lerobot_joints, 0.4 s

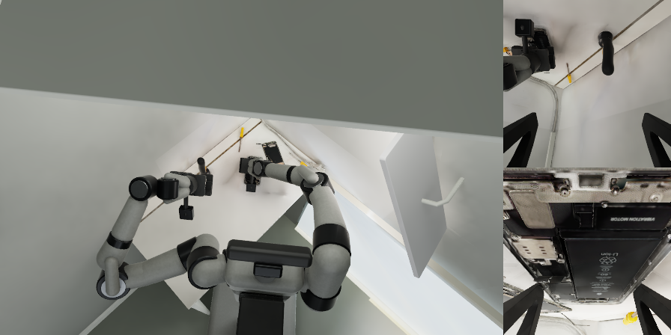R joints -67 -5 -103 -55 -46 -2 -41, 518 69 15, 50 -1 -87, 0 100 -1, 75. L joints 48 78 110 -140 23 -67 -91, 274 247 319, 54 -4 -84, 1 100 -4, 89. Camera -149 34 1245, 47 3 -88, 10 -99 2
{"right_j1.pos": -67.4, "right_j2.pos": -5.4, "right_j3.pos": -102.8, "right_j4.pos": -55.1, "right_j5.pos": -46.1, "right_j6.pos": -2.2, "right_j7.pos": -41.1, "right_grip.pos": 84, "left_j1.pos": 48.4, "left_j2.pos": 78.3, "left_j3.pos": 109.6, "left_j4.pos": -139.8, "left_j5.pos": 23.4, "left_j6.pos": -67.4, "left_j7.pos": -90.8, "left_grip.pos": 99}

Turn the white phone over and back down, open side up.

{"right_j1.pos": -69.1, "right_j2.pos": -3.7, "right_j3.pos": -100.5, "right_j4.pos": -55.9, "right_j5.pos": -44.2, "right_j6.pos": -5.6, "right_j7.pos": -39.5, "right_grip.pos": 38, "left_j1.pos": 48.4, "left_j2.pos": 78.3, "left_j3.pos": 109.6, "left_j4.pos": -139.8, "left_j5.pos": 23.4, "left_j6.pos": -67.4, "left_j7.pos": -90.8, "left_grip.pos": 99}
